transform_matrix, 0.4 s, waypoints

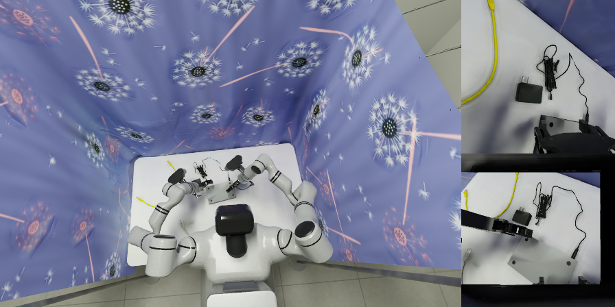R 311 -11 81, -1 36 -93, 63 -72 -29, 66. L 328 133 73, 28 -34 -89, 38 -82 44, 63. Camera -23 15 1324, 39 -2 -92, -8 -100 -1
right matrix: 0.779 0.627 -0.007 0.311 0.587 -0.725 0.361 -0.011 0.221 -0.286 -0.932 0.081; gripper: 0.066
left matrix: 0.880 0.382 0.283 0.328 0.465 -0.815 -0.345 0.133 0.099 0.435 -0.895 0.073; gripper: 0.063

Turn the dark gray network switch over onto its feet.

right matrix: 0.803 0.589 -0.091 0.317 0.579 -0.734 0.355 -0.012 0.142 -0.338 -0.930 0.055
left matrix: 0.880 0.380 0.285 0.328 0.464 -0.817 -0.344 0.133 0.102 0.435 -0.895 0.059; gripper: 0.064
